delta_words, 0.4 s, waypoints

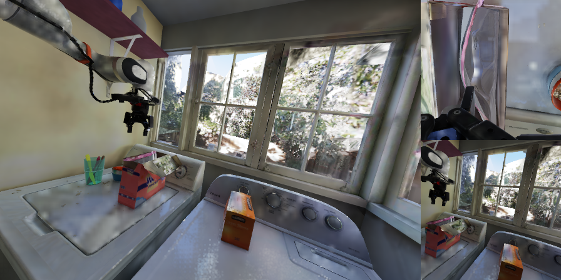R -359 87 602, 0 100 -1, -98 0 19, 88. Camera 418, 1 8 100, 99 -17 0

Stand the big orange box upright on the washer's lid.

R down 1 away 3 tipaway 0
